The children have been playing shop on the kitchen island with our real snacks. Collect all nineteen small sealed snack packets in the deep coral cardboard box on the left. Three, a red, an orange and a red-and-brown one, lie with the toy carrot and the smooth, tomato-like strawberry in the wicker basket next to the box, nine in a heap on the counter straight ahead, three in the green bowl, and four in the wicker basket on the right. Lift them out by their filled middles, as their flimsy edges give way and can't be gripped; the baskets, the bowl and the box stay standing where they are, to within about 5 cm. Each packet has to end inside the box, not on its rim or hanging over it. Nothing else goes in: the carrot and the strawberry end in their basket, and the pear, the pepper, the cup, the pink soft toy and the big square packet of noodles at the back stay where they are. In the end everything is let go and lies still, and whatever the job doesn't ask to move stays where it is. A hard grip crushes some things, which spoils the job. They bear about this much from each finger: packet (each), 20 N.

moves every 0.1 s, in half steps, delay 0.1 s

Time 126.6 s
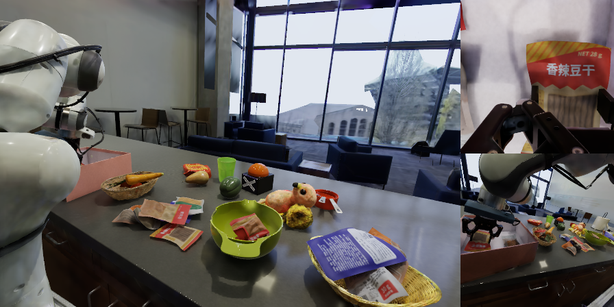C513 R316583489474596506409473533062e392479390

R504534511506500492500
R504534511506500492500
R501530508505500494500
R499522504
R499510504
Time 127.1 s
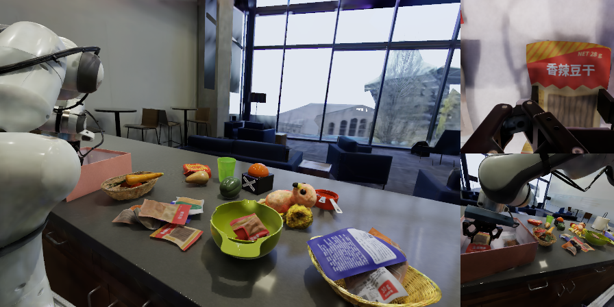C513 R317587490476597508408475532062e390480391

hold
R502498501
hold
hold
hold
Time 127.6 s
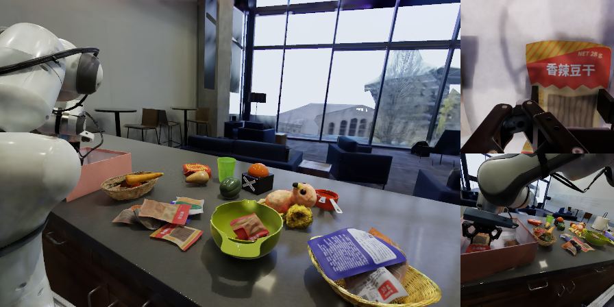C513 R317588491477597509408475532062e390481391

hold
R501498498497500500516
R501496498497500500516
R503488497497500500514
R507480495497500500505
R509454492
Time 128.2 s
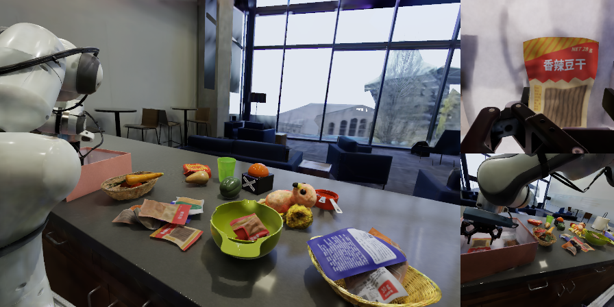C513 R317587491477597509409475532078e390480390

R510430488
R515390482
R521360475
R540348458492510501500
R559348442487520503500
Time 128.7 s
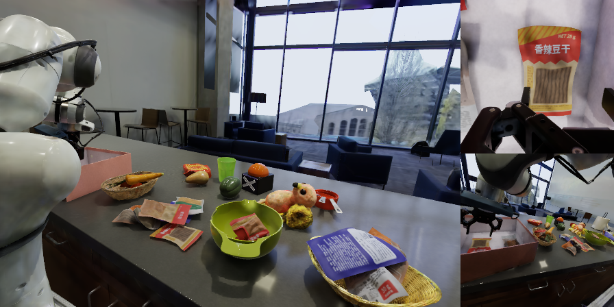C513 R318570493478597511409475532078e392474386

R577388426487524503500
R588430414487524503500
R595466405487522503500
R575488414487516503500
R576496415490516502500
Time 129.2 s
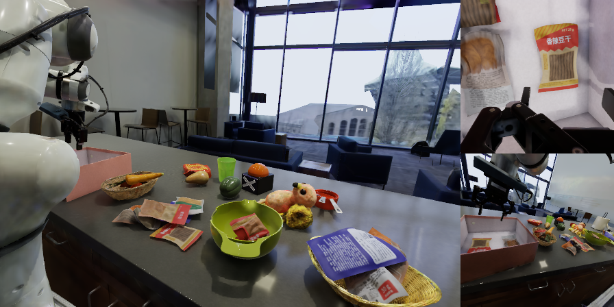C513 R332555486479597510414476546078e397462376

R578500417490518502500
R585502414493520502500
R573500425495516503500
R574498424495518503500
R577498421495518503500
